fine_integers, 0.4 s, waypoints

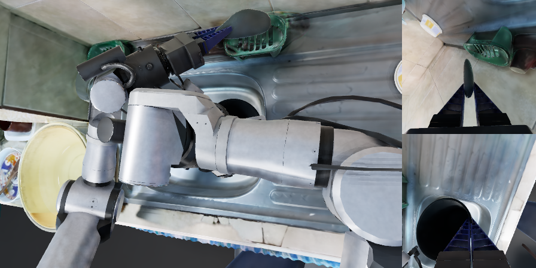R 326 -26 107, 1 -21 -98, -97 -25 4, 4. L 579 6 144, 48 -77 -42, 53 64 -56, 21. Camera 306 -202 696, 8 42 -90, 4 -91 -42
32621,-2608,10745,23532,-18201,2107,411,57917,595,14358,3839,21394,-10316,2125

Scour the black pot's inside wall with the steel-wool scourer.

33717,-10072,8118,24009,-21029,-3673,0,57919,597,14370,3834,21401,-10319,0
